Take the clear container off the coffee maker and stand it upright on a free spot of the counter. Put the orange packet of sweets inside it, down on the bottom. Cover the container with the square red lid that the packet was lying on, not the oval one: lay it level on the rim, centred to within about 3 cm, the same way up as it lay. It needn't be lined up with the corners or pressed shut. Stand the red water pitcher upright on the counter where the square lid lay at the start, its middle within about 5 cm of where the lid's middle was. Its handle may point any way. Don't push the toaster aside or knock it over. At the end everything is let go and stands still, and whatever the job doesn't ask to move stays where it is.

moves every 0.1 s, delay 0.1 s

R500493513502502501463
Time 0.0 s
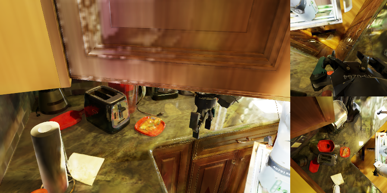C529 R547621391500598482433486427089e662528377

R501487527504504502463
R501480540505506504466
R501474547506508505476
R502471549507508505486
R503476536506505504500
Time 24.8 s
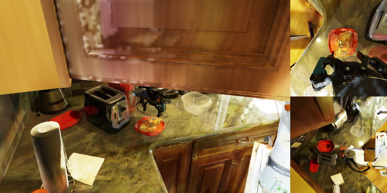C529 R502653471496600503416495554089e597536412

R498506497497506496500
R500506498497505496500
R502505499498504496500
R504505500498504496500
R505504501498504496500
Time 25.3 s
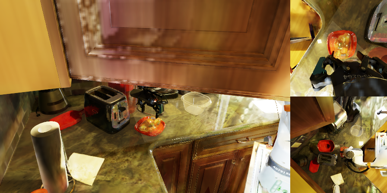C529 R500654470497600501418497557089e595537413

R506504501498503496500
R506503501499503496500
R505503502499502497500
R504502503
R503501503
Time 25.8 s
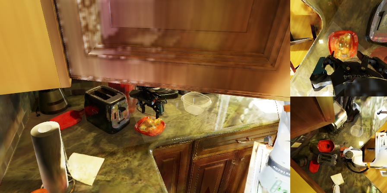C529 R501655469500600500419500558089e594538413

R502500503
R502500502
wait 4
R500512501
R500524501
R499536502
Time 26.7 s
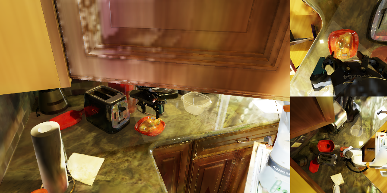C529 R502656470501600499419501559089e593539414

R498543502
R497540502
R497534501
R497524500501499503500
R496517500500499503500
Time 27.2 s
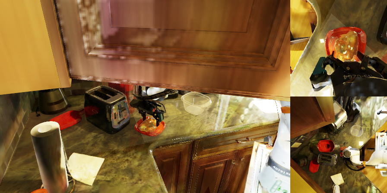C529 R502669471503600500419503559089e588543416

R496509499500499503500
R496504499500499504500
R496501499500499504490
R496499498500499504490
R497498498500499503483
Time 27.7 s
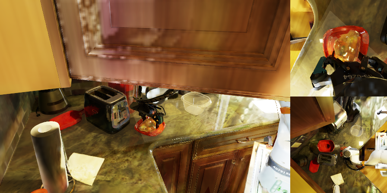C529 R502672471503600501419502559083e586544416

R500499496499499502491
R501499495499499502460
R503501494499499501460
R503501494499499501460
R504503494498499501460
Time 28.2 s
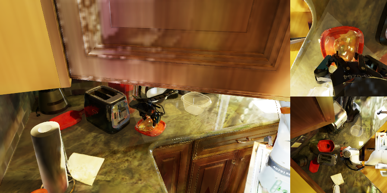C529 R500671472501600501419500559061e586544416

R504493493498499501460
R504483493498499501460
R506471492
R507460491
R511448489
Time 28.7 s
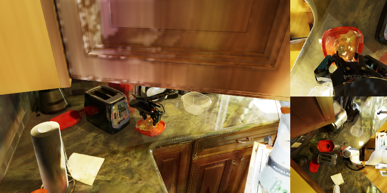C529 R501668472501600501419501559060e588543416

R515441487
R514454488
R513470490
R511486492
R509496494
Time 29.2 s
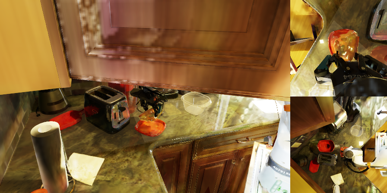C529 R502653470500600499419501559060e595537413

R507498495
R504496496
R501495497
R500495499
R500497501
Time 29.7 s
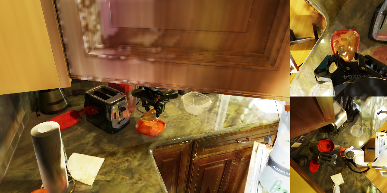C529 R504653468501600499419501558060e596536412

R499499502
R499501502
R499502502
R498502502
R498502502
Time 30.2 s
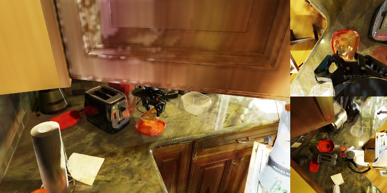C529 R505652468501600499419501558060e597535412

R498501502
R498501501
R499501501
R499501501
R499501501
R508498507500496500490
R516494512500491500490
R527489519500486500490
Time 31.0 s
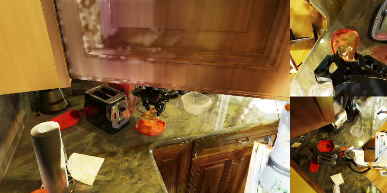C529 R505652469500600500417500556060e598535412

R536484522500483500490
R535482519500485500490
R538481518500484501490
R540481517499483500490
R537484514499484500490
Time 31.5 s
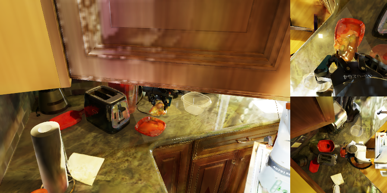C529 R515648478500600501408500539060e603533413

R539485516499483500490
R541486517499482500490
R538488515499484500490
R540489516499483499490
R541490517499482499490
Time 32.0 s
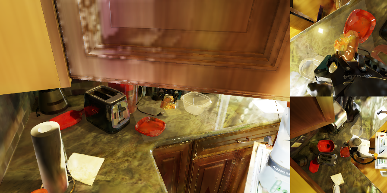C529 R528645487500600501402500518060e609530413

R538491515499483499490
R540492517499483500490
R541493518499482500490
R538494516499484500490
R539494517499483500490
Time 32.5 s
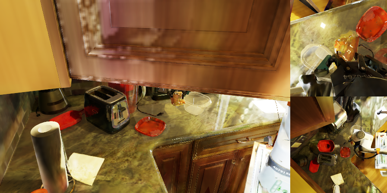C529 R542643496500600501400500495060e614528413

R539495518499482500490
R536495517499483500490
R537495518500483501490
R536495518500483501490
R533495517500484501490
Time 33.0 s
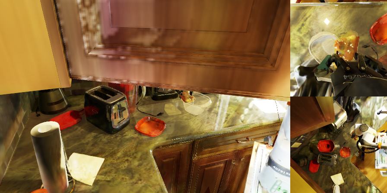C529 R556643504501600500404501473060e618528414

R523494511500489501490
R519495509500491501490
R515495507499492502490
R515495507499492502490
R514495506499493502490
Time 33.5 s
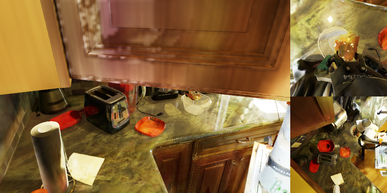C529 R565643510502600501409502459060e619528415

R511495505499495502490
R509495503499496502490
R507496503499496502490
R507496503499496502490
R507496503499497502490
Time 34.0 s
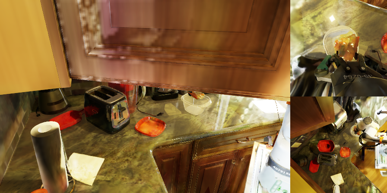C529 R569643513502600501412502452060e620528416

R505496502499498502490
R503496501
R500496500
R499496499
R499496499
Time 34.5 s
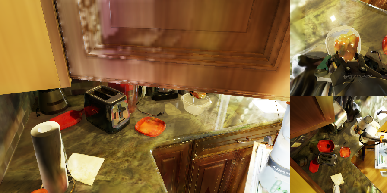C529 R571643514502600501414502449060e620528416

R499496499
R499496499
R499496499
R499496498
R499498498
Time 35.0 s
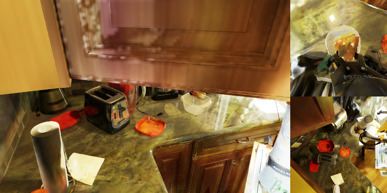C529 R571642514500600500414500450060e621527416

R499499498
hold
hold
R501500499
R501500499
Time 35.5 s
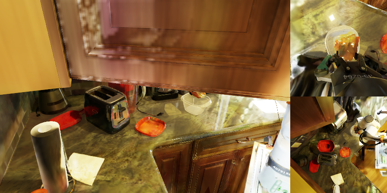C529 R571642513500600500414500449060e621527416

hold
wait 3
R500513504500499500490
R500525507500498500490
R500539507
R500547508
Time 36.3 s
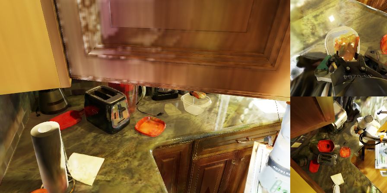C529 R571644513500600499414499449060e620528416

R499548508
R499536507
R498530507
R498525507
R498523507
